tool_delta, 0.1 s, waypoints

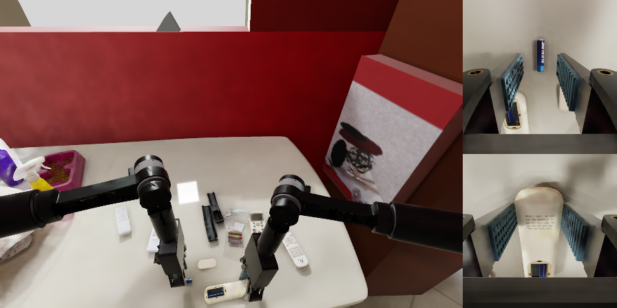R 40 710 250, -19 98 -4, 17 -1 -98, 43. L -144 671 269, 0 100 0, -12 0 99, 34. Base. Camera 730, 0 64 77, 100 0 0

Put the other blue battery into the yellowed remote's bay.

R503498499501499500457 L500503509500500500494 B500500500
